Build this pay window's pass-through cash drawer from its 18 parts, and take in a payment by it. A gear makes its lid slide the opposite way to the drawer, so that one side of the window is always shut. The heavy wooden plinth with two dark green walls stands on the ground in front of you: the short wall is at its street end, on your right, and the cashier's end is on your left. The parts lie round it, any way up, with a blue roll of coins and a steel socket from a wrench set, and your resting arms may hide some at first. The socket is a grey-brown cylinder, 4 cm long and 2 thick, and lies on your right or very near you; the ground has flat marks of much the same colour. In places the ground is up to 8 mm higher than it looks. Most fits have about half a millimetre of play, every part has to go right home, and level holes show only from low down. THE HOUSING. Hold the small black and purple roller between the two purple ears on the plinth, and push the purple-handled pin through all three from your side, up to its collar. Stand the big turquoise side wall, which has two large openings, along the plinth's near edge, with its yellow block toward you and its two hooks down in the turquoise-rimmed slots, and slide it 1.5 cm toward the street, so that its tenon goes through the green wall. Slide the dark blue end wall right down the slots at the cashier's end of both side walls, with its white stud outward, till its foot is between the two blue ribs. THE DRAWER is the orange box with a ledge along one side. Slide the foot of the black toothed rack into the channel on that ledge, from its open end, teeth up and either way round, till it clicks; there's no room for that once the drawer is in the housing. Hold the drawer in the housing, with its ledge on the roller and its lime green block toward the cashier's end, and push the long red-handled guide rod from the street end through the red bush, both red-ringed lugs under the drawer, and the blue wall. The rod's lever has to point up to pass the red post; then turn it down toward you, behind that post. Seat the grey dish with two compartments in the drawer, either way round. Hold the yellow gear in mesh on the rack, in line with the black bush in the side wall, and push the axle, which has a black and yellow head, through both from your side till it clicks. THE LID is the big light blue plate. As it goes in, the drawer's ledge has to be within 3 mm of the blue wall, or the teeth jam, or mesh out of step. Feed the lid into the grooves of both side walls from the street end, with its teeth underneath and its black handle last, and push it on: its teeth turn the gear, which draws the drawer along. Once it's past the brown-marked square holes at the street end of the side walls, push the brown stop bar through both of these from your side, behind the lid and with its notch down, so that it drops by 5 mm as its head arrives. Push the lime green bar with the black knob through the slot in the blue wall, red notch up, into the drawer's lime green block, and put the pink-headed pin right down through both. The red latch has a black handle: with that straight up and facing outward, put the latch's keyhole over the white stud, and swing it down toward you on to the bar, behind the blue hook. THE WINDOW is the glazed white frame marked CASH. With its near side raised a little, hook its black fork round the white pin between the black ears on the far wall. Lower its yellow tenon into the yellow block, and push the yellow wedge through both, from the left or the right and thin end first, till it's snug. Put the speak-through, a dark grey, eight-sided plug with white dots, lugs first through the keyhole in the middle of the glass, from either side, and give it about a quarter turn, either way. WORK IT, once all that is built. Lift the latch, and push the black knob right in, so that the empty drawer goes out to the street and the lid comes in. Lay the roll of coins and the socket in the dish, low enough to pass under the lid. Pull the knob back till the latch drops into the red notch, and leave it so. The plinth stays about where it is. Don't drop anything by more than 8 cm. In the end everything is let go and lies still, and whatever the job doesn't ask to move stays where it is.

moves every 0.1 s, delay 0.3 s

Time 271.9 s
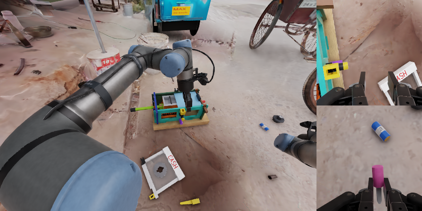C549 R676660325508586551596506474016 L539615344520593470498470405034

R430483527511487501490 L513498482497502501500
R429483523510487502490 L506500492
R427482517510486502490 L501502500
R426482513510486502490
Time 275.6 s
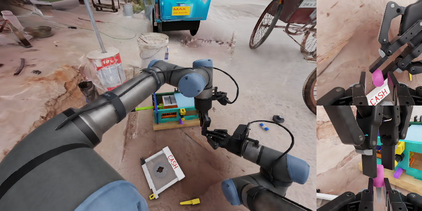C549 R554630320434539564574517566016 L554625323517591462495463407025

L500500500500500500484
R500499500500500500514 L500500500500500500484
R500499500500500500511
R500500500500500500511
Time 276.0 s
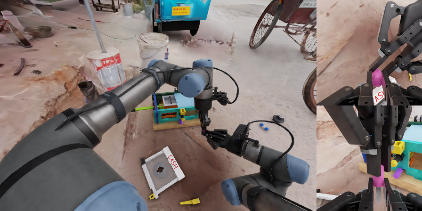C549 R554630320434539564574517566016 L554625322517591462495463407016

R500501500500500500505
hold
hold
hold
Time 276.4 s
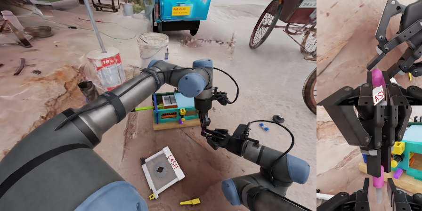C549 R554629321434538564573517566027 L554625322517591462495463407016

R512493487 L489499513503499500490
R525486475 L479497527506499501490
R532480468 L463495545509498502490
R529482470 L456494552511498503490
R517489482 L449492556512498504490
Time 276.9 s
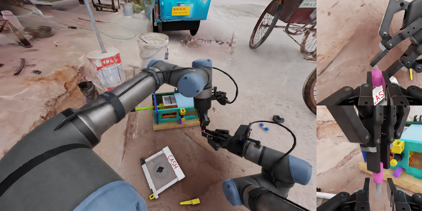C549 R556628318434539564574517566027 L552625325517592464496464407016

R507495493 L448491554512498504490
L446490552511498505490
L444488551511497505490
L442490549511497506490
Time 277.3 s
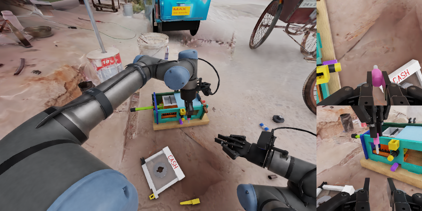C549 R565623309434539564574517566027 L535623343514596477499477403016

L442490548511496506490
L450505550508496506490
L458518553506496506490
L475537551504496504490
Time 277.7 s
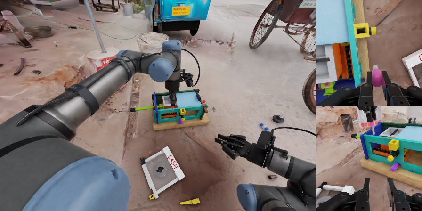C549 R565623309434538564574517566027 L512619364506600493504493400016

L487545545502496503490
L496542534500497501490
L496533526500498501490
L497517513
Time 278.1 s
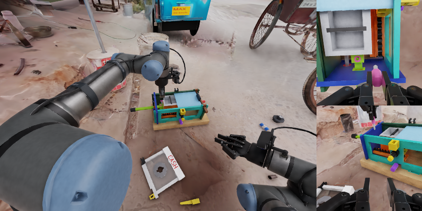C549 R565623309434538564574517566027 L501627380501600499509499400016

L499508506
hold
hold
hold
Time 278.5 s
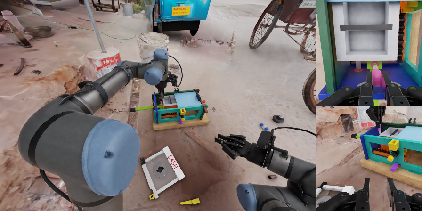C549 R565623309434538564574517566027 L500637388500600500511500401016

L500504501500500501490
L500508501501500502490
L500507500
L501504499
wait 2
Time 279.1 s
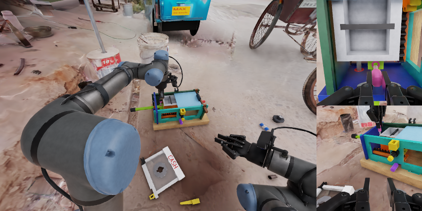C549 R565623309434538564574517566027 L499639388498600500511501401016

hold
L501501500
L500503500
L500504500
L500505500
L500505500
L500505499
L500505499
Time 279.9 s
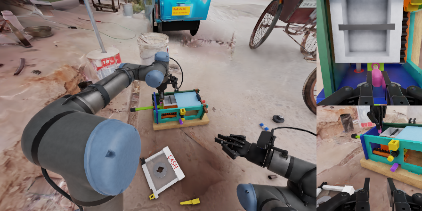C549 R565623309434538564574517566027 L500640388498600501511501401016

L500505500
L500505500
L500505500
L500505499
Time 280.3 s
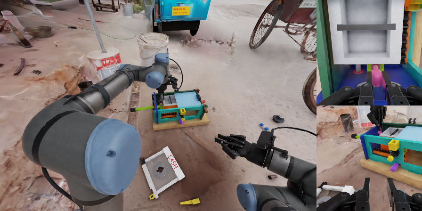C549 R565623309434538564574517566027 L500642388498600501511501401016

L500505500
L500505499
L500505500
L500505500
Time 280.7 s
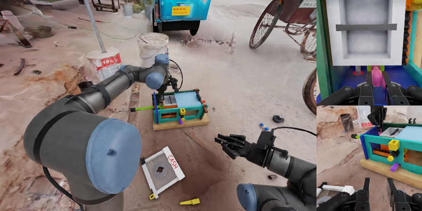C549 R565623309434538564574517566027 L500643388498600501511501401016

L500505500
L500505499
L500505499
L500505500
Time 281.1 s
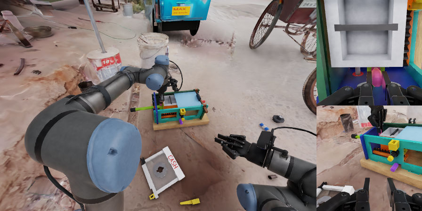C549 R565623309434538564574517566027 L500645388498600501511501401016

L500505500
L500505500
L500505499
L500506499
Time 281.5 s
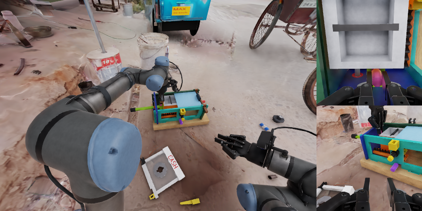C549 R565623309434538564574517566027 L500646388498600501511501401016

L500506499
L500504500
L500503500
L500500500
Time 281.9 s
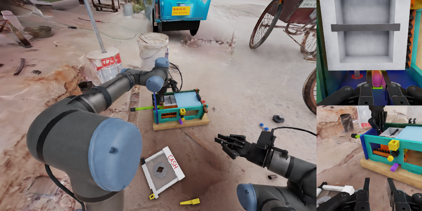C549 R565623309434538564574517566027 L500647388498600501511501401016

hold
hold
hold
hold
hold
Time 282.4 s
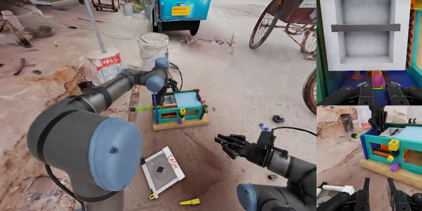C549 R565623309434538564574517566027 L500647388498600501511501401016

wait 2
L500500500500500500514
L500500500500500500513
L500500500500500500513
L500500500500500500506
hold
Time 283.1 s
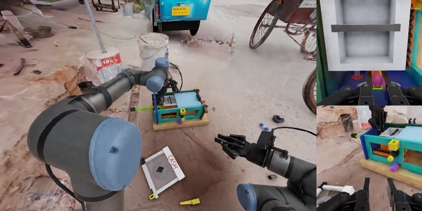C549 R565623309434538564574517566027 L500647388498600501511501401019

hold
L500480500
L501461500
L487454483498495503509
L473462465496491506509
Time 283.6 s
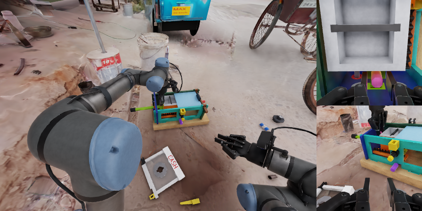C549 R565623309434538564574517566027 L500647388498600500511501401029

L458479447494487509509
L453490443493485510500
L448506443492484511500
L446513446493485512500
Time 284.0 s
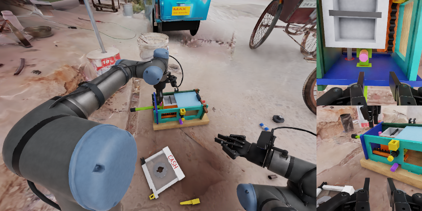C549 R565623309434538564574517566027 L494634380493600496519498402038

L445524451493486512500
L445528453494487511500
L446531453494487511500
L447530451494488511500
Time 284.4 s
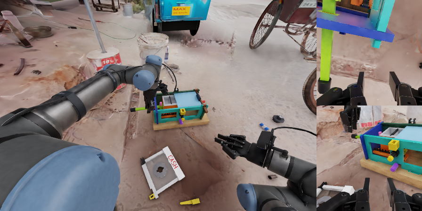C549 R565623309434538564574517566027 L475636359481597484538492408038

L450529448494488511500
L452528446494489511500
L455527443494489511500
L456526441494489511500
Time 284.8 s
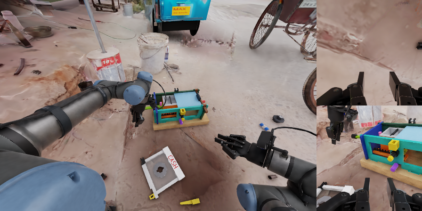C549 R565623309434538564574517566027 L456648341471591472553491416038

L459524439494489511500
L461523437495490511500
L465521437495491511500
L467519437495492511500
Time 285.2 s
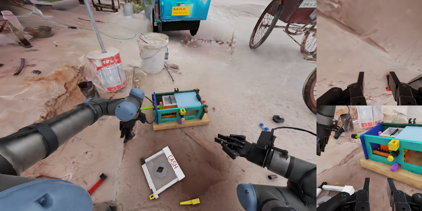C549 R565623309434538564574517566027 L440658319463584460566493425038

L476514449495493509500
L482511460496495506500
L491505480498497503500
L496502491
